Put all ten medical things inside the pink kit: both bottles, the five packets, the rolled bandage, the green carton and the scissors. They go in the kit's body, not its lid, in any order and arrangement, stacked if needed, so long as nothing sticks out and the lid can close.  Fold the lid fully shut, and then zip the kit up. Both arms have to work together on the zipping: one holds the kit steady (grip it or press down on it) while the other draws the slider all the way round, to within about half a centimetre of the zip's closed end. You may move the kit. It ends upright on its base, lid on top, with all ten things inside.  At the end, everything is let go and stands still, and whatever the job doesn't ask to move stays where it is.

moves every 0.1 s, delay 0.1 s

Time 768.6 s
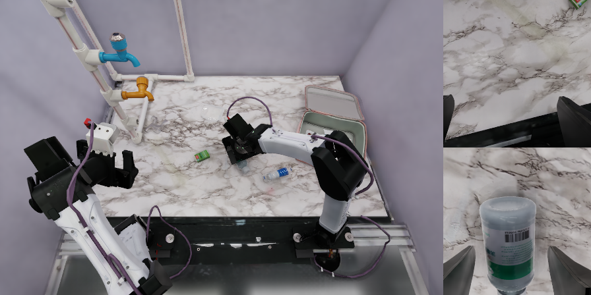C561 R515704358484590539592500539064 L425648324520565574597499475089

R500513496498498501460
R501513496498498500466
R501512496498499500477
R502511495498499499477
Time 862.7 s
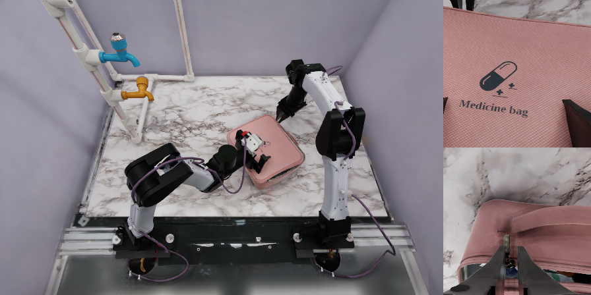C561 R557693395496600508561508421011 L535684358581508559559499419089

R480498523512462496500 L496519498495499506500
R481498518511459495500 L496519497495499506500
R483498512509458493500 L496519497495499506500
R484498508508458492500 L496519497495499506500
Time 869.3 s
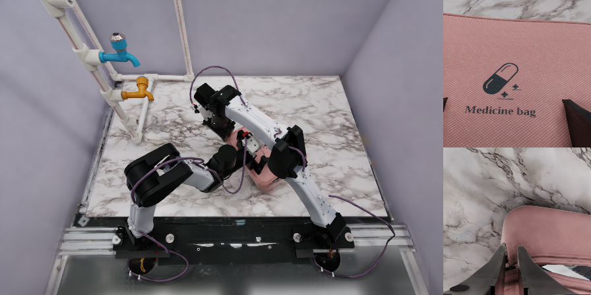C561 R500692373493598518566491574011 L536684357583507556556500417089

R499503505 L493521501494496506500
R499503504 L493521501494496506500
R499506503 L493521501494497506500
R499507502 L493521500494497506500
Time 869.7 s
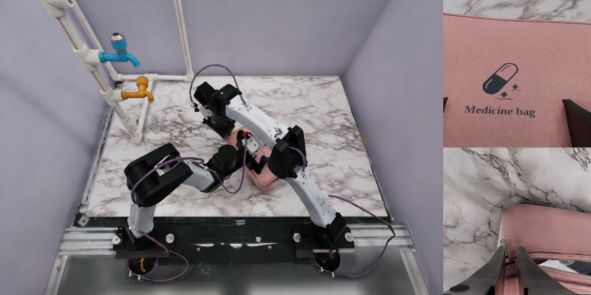C561 R500691374494598520566489574011 L535684357582507556556500417089

R499507501 L493521500494497506500
R499507501 L494521500494497506500
R499507500 L494520500494497506500
R499507500 L494520500494497506500
R499507500 L494520500495497506500
R499507500 L494520500495497506500
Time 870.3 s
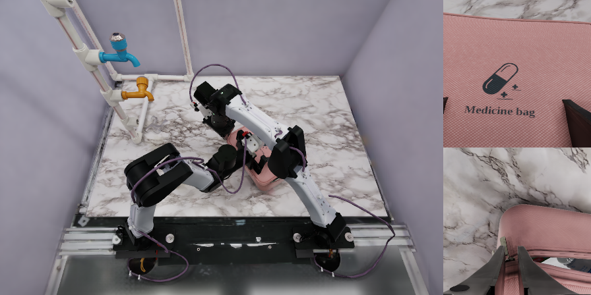C561 R500691374493598521567489574011 L535684357582507556557500418089

R500507500 L494520500495497506500
R499507500 L494520500495497506500
R499507500499500500516 L494520500495497506500
R499507499499500500516 L494520500495497506500
R500506499499500500513 L494519500495497506500
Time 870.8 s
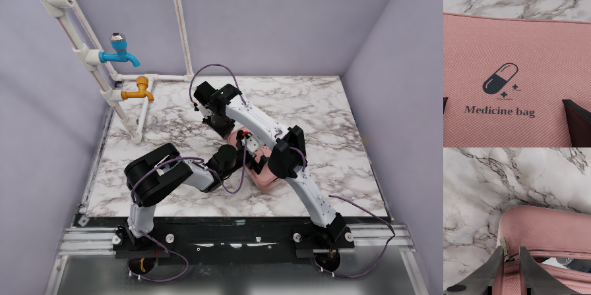C561 R499691375493597522567488574020 L535684357582508556557500418089

R503507495497500499500 L494519500495497506500
R504505494496500498500 L494519500495497506500
R503502494497500499500 L494519500495497506500
R501500495 L494520500495497506500
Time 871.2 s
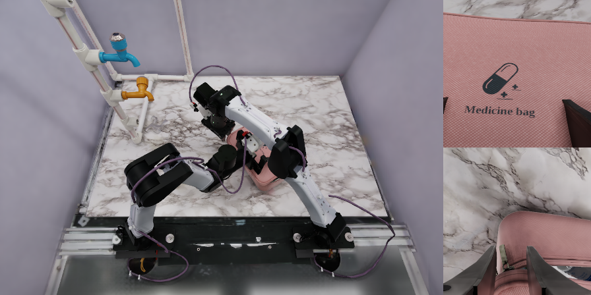C561 R499692375493597522566488574027 L535684357582508556557500418089

R501500495 L494520500495497506500
R502500496 L494519500495497506500
R499492497500500502500 L494519500495497506500
R495484499503500504500 L494519500495497506500
R494472499506500507527 L494508500495497506500
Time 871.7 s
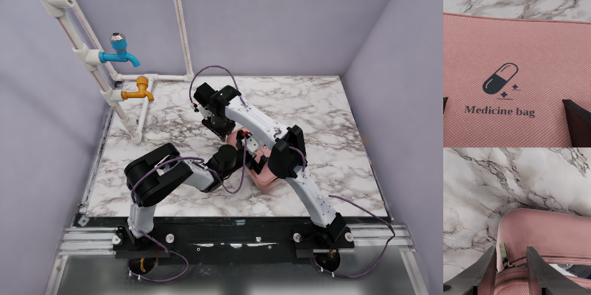C561 R500692375494597521566488574027 L535684357582508556557500418089

R495460500508500509527 L494498500495497506500
R500448497509500510520 L488488495495497506500
R503440496511500511500 L483479492496497505500
R505447495509500509500 L469477481497497503500
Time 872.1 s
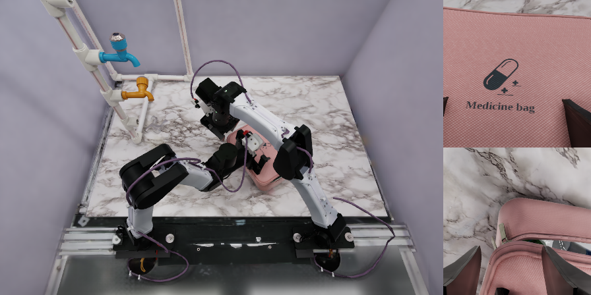C561 R501683374489596525567488573053 L534684356582513556557500418089

R505456496508500507500 L459474472
R500474500506500505500 L451471466502497497500
R500490501503500502500 L451467466504498495500
L461466472505498493500
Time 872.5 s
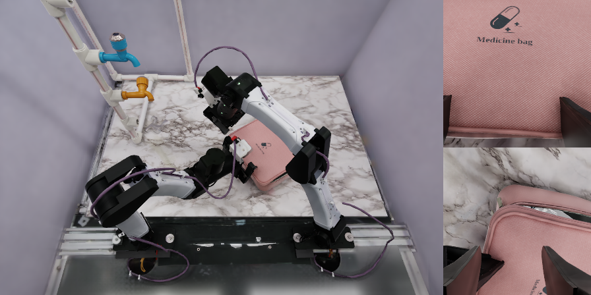C561 R503670372482593532568488573053 L519685346579525556557499418089

R499501501 L472457479507498490500
R499501501 L495438495512498483500
R499500502 L507433505514498480500
R498498503 L515435512515498480500
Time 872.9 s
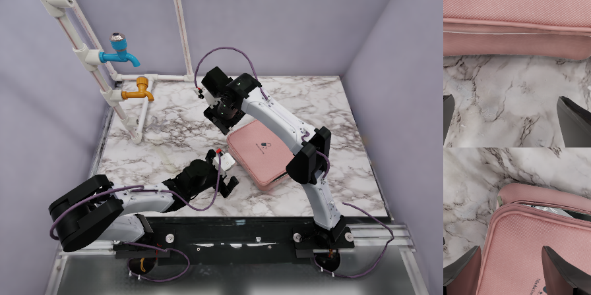C561 R503671372483594531568488573053 L505691337576537554558499419089

R497496503 L516440512514499481500
R497496503 L517439512515499480500
R498496502 L517438512515499480500
R499496502 L517438512515499480500
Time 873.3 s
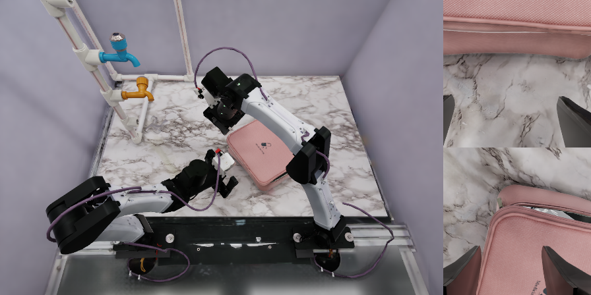C561 R502671372483593532568488573053 L504691337575537554559499419089

R500497501 L517440512514499480500
L517447511513500482500
L515457509510500485500
L511468506508500489500
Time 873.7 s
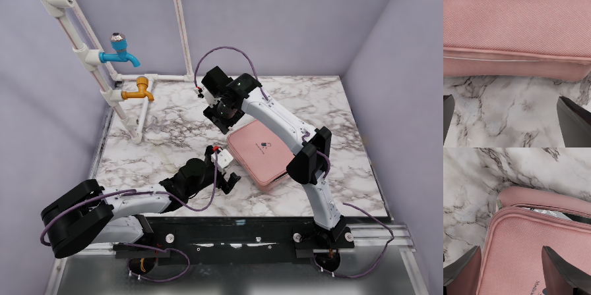C561 R502670372482593533568487572053 L506682338578527557559500420089

L507477504506500491500
L505483503505500493500
L503488503504500495500
L502493502502500497500
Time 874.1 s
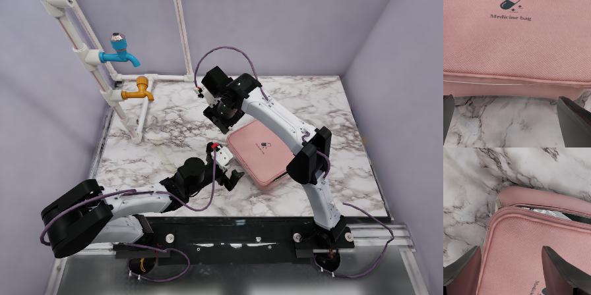C561 R502670372482593533568487572053 L508677340579518558559499419089

hold
L500502500
L499504500
L499504500
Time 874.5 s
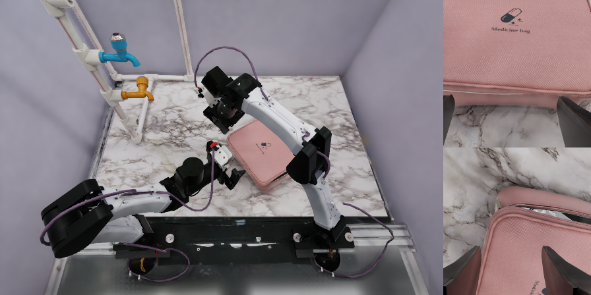C561 R502670372482593533568487572053 L509675340580515559559499419089

L499504500
L499504500
L499504500
L500504499
L500504499
L500503499
L499503500
L499502500
L499502500
L499502499
L499502499
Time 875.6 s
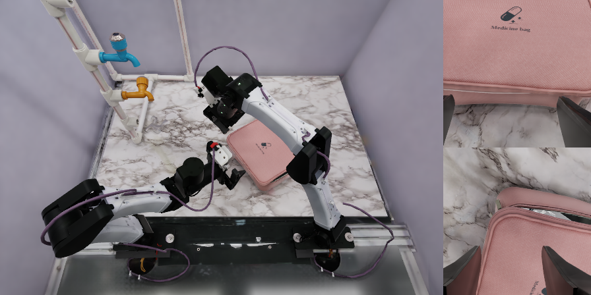C561 R502670373482593533568487572053 L509675340580516558559499419089

hold
hold
hold
hold
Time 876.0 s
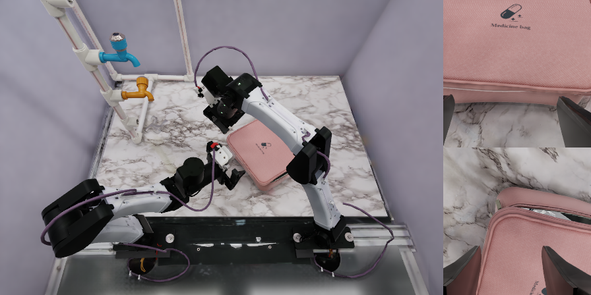C561 R502670373482593533568487572053 L509676340580516558559499419089

hold
hold
hold
hold
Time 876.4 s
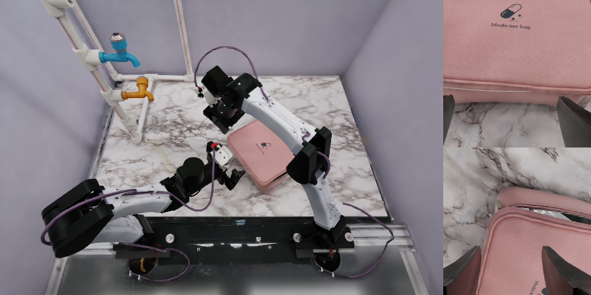C561 R502670373482593533568487572053 L509676340580516558559499419089

done
